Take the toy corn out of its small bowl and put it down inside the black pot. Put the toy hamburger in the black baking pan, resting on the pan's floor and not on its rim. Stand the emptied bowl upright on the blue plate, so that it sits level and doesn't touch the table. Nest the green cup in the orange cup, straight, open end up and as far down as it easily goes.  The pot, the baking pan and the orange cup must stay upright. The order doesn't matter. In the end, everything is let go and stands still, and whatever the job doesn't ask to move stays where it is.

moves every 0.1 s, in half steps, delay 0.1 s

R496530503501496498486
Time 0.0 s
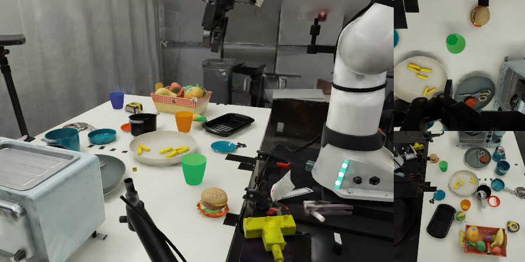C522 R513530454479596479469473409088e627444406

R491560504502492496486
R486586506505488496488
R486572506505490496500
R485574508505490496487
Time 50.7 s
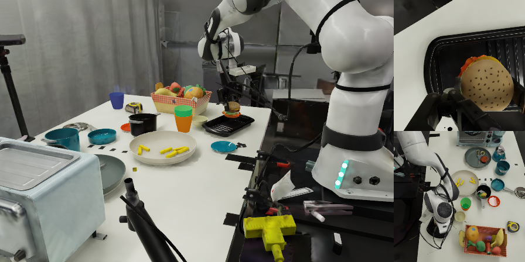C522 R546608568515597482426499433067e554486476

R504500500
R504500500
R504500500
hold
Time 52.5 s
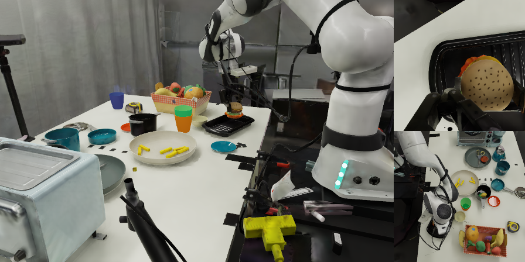C522 R549609568518597481426501433067e554487476

R498546504
R495540506504498505490
R493534510504500506490
R490528511504500506490
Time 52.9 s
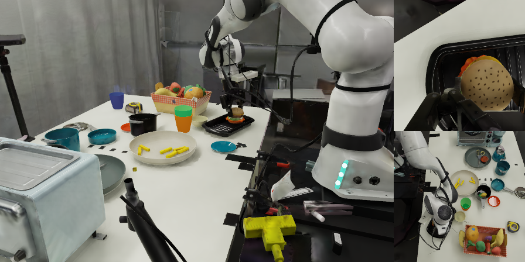C522 R550615566520596480426501433067e553490477

R490526511504500506490
R489528512504500509490
R489528512504502509490
R490522511504502509490
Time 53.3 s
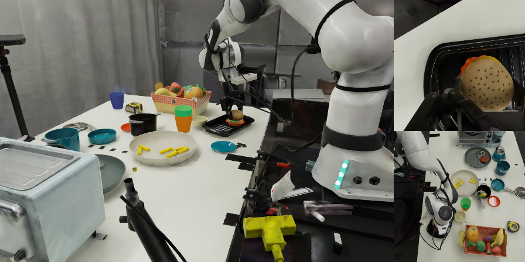C522 R550618566520596481427502432067e553492477

R490516511503502508490
R490512511503502508490
R488510510503502508490
R488510510503502508490
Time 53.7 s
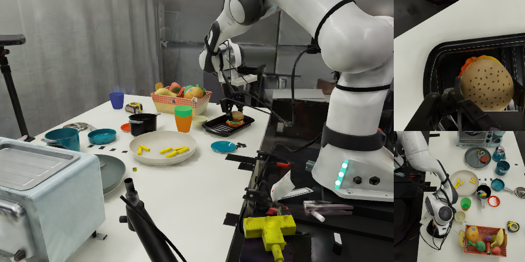C522 R550619567520596481427502432067e553493478

R491508509503502508490
R495506506502502505490
R496504503
hold
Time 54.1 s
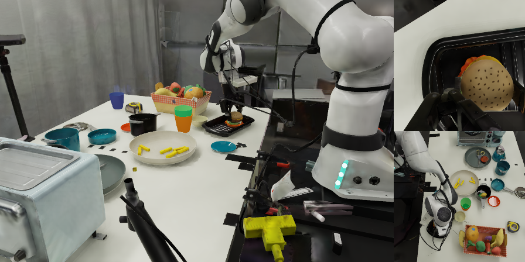C522 R549620568517597482425501433067e554493479

hold
hold
hold
hold
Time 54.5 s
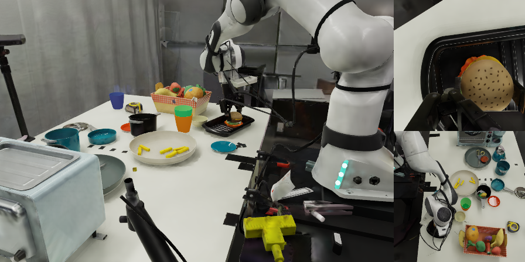C522 R549620568516597482425500433067e554493479

hold
R503498499500498500522
R503498499500498500522
R503498499500498500522
R501498498500500500515
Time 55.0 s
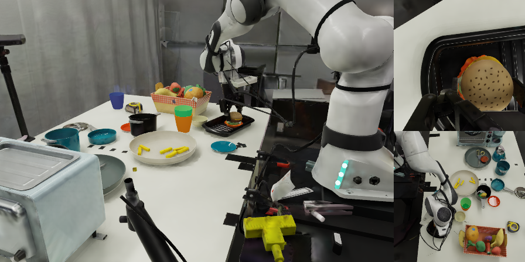C522 R549620568516597482426500433078e554493479

R501460498500500500506
R501420498
R472412502501508512480
R445416499498518521480
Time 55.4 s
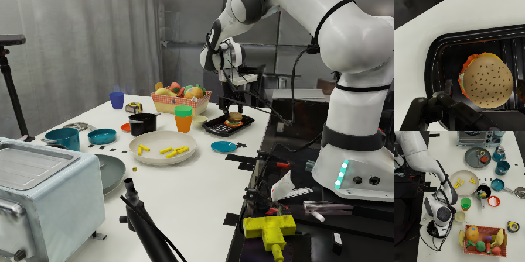C522 R548616570516597484426501433088e555492478

R422442494495524531462
R412468493494528538470
R436484490493522526479
R440494494494522524476
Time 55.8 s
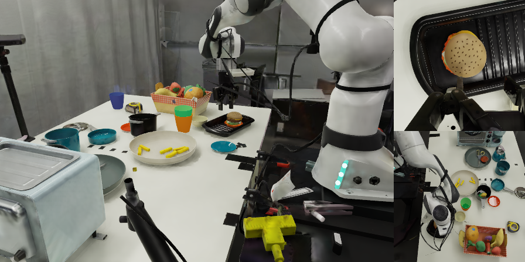C522 R537609572499599484421490440057e557487478

R440496499495522522484
R437498504497522523488
R455498504498516517495
R463500506497516514500
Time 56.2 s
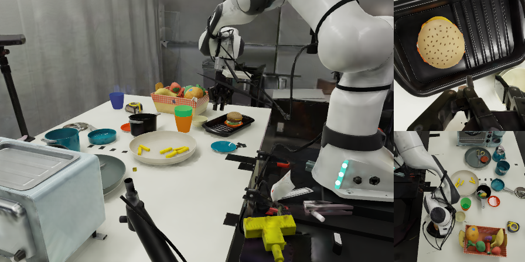C522 R529609572486598483418479447036e558488479

R466504505498514513500
R467504508498514513500
R470506507499512511500
R472508506498512508500
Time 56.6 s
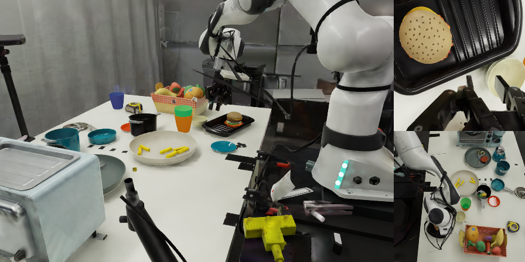C522 R524609572478596484417473451037e559488480

R475508505498510508500
R475508505498510508500
R476508508498510508500
R481506506499508506500
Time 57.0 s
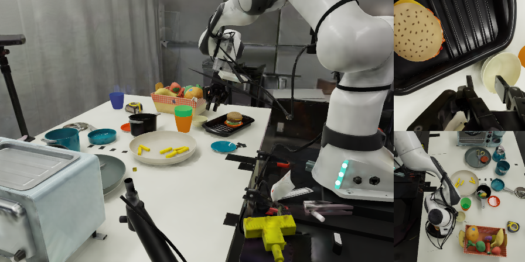C522 R521610573474595485417469454037e560489480

R487506504498506504500
R492504503
R492504503
R494502504
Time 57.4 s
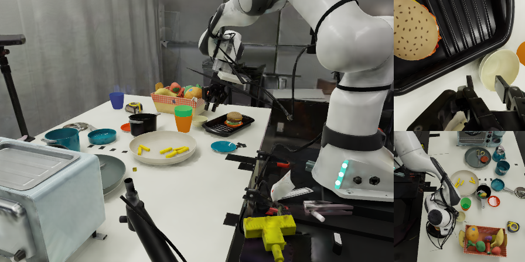C522 R520610573472595485417468455037e560489481

R495502502
R495502502
hold
hold
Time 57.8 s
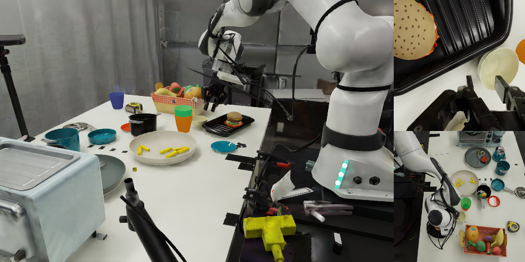C522 R519610574471594485416467456037e560490481

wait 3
R504500497
R504500497
R504500497
R504500497
R499516493
R495528488
R493536487
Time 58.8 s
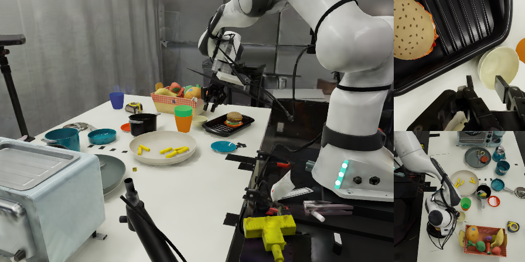C522 R518611573471594485416467457037e560490481

R492536489
R493532496
R493526501
R492520503
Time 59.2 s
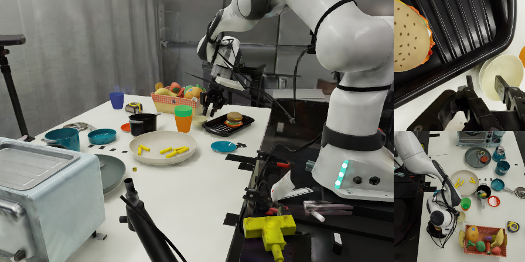C522 R517616571471594483416467457037e560493482

R491518504
R491520504
R493518505
R495514506
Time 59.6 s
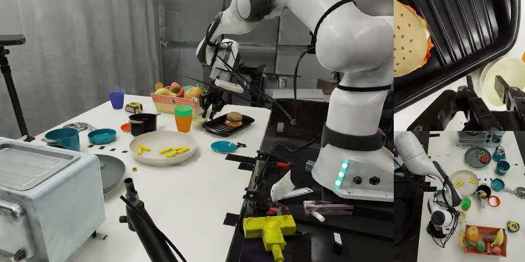C522 R517618570471594483416467457037e559494482

R495508506
R496504507
R496502507
R495502506
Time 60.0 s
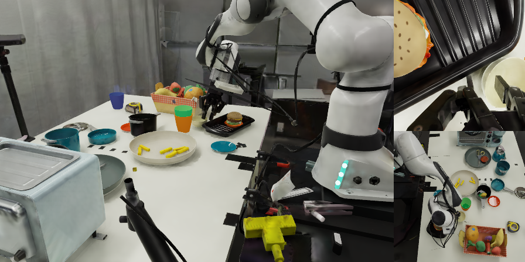C522 R517620571472594484416467457037e559495482

R495502504
R495502502
hold
hold
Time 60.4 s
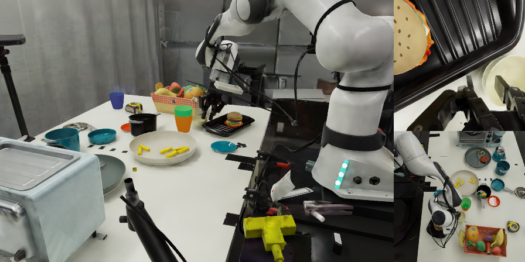C522 R516620571471595485416468457037e559495482

hold
hold
hold
hold
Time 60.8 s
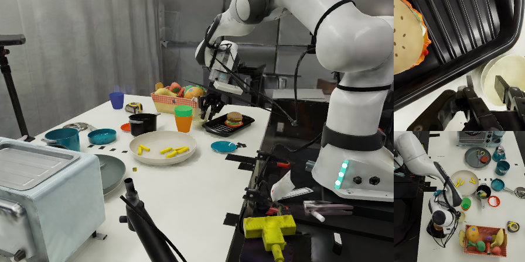C522 R516620571471594485416467457037e559495482

hold
hold
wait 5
R501500498500500500464
R501502498500500500464
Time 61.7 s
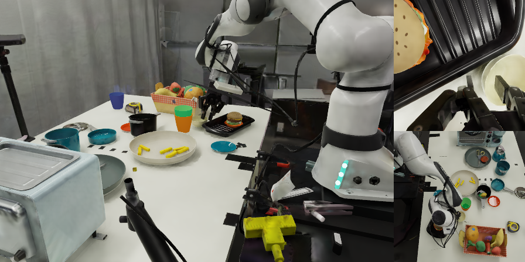C522 R516620571471595485416467456035e559495482

R501502498500500500467
R501500498500500500476
R501500498500500500485
R501500498500500500494
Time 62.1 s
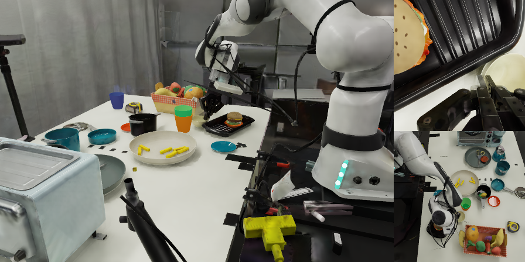C522 R516620571471595485416467456006e559495482

R503500499501500498495
R503500499501500498495
R503454499501500498495
R503410499
R529388470
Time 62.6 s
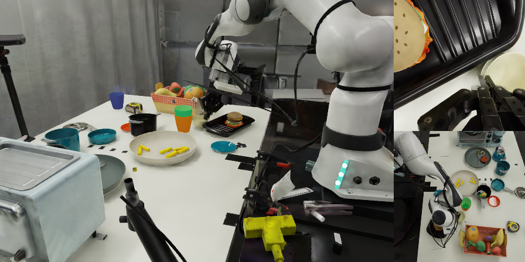C522 R516620572471595485416468456005e559495482

R559380434
R575404401494500499495
R578430383494500499495
R569450378
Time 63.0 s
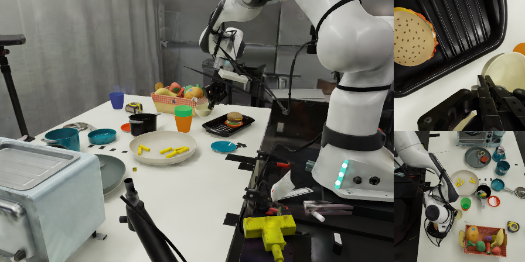C522 R522606569471595487416469456005e560482477

R547466400
R538476400
R533480400
R537484393
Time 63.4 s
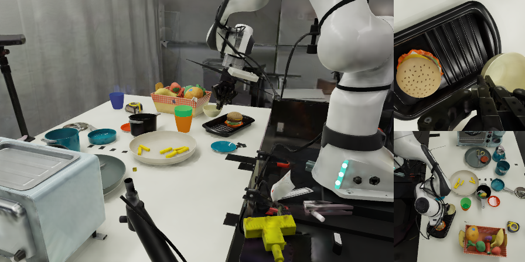C522 R530603557472595486415469457005e563471471

R528482415
R525484412
R522486408
R521490398
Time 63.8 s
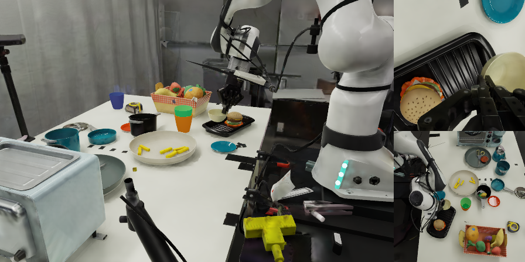C522 R534604547473595485415469457005e565465467

R513488417
R508492414
R505494411
R504498405
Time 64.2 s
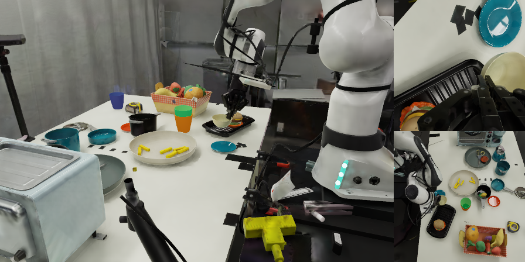C522 R538606534473595485415469457005e566460462

R503496420
R496494428
R493492440
R489492447
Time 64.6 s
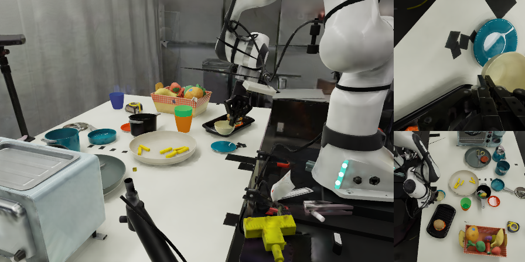C522 R540609523473595485415469457005e567457459

R488492453
R489490461
R488488467
R488486471
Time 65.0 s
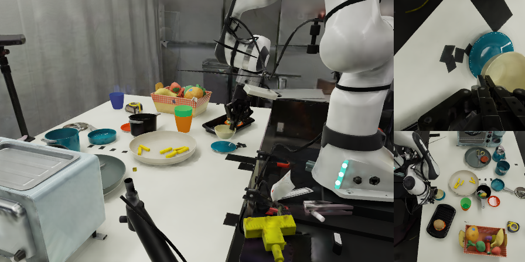C522 R540611517473595485415469457005e567456457

R489486474
R489486474
R489488474
R488486480
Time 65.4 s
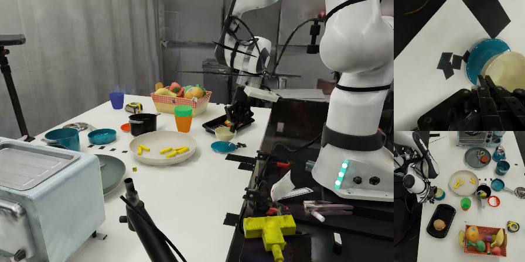C522 R540612514473595485415469457005e567456457

R487484486
R487482491
R488480494
R489482495
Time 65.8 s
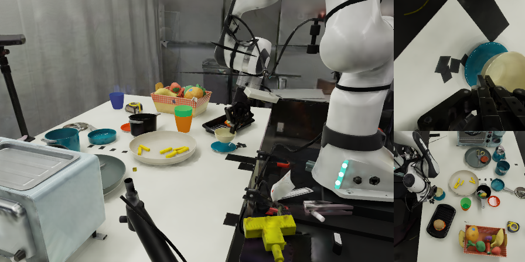C522 R539612512473595485415469457005e567455456

R496486495
R499492497
hold
hold
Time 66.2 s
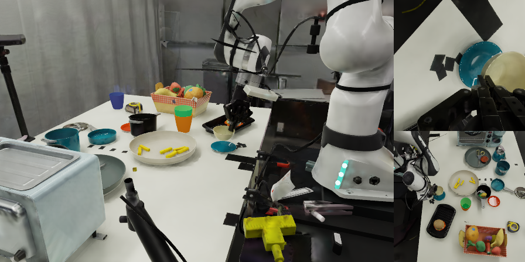C522 R538609512472595486416468456005e568454455

R501504503
R501504503
R501504503
R501504503
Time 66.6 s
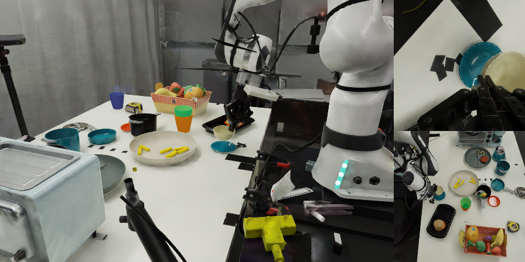C522 R538609511471595486416468457005e568453454

R499504502
R499504502
R499504502
R499504502
R503516504
R502526505
R502528505
R501532507
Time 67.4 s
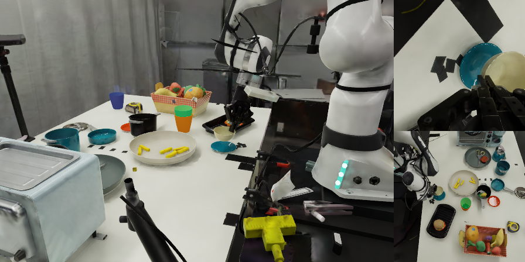C522 R538610511471595486416468457005e568454455

R498530508
R497530510
R497528510
R497526510
